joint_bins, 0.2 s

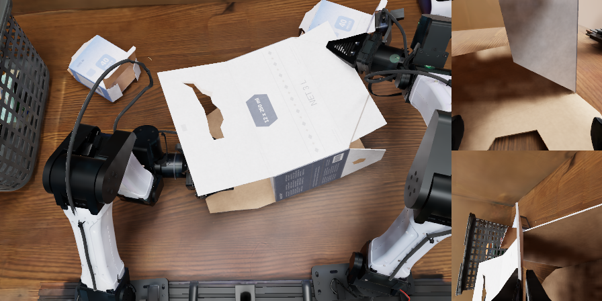R joints -19 108 67 -1 -70 33, 457 -239 183, 55 80 -23, 9 -33 -94, 3. L joints -15 127 32 72 79 27, 258 4 59, -10 -99 -6, -99 10 -8, 90. Camera 9 -30 870, 33 4 -94, -7 -99 -7

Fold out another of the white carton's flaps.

128 128 128 128 128 128 0 108 136 130 166 110 107 226
